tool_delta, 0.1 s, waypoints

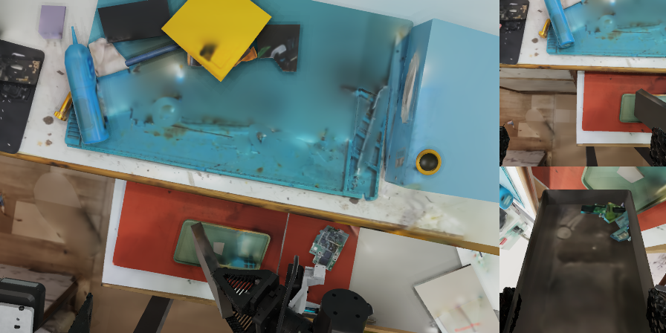R -50 739 -287, -81 50 33, 5 60 -80, 84. L -228 544 -220, 8 87 48, 98 1 -17, 94. Camera 852, -2 99 -14, 100 2 0

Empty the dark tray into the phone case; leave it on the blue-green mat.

R498497498504486504487 L500500500
